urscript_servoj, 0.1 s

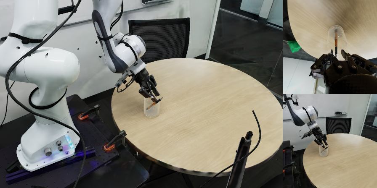R joints 39 28 -32 -140 -81 160 149, 472 -18 112, 29 -51 -81, 87 50 0, 42. Camera -130 -640 815, 50 60 -62, 77 -64 0
servoj([0.6844, 0.4940, -0.5669, -2.4454, -1.4207, 2.7951, 2.6007])
rq_move(135)

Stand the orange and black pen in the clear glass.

servoj([0.6842, 0.4855, -0.5632, -2.4506, -1.4059, 2.7880, 2.5825])
rq_move(134)
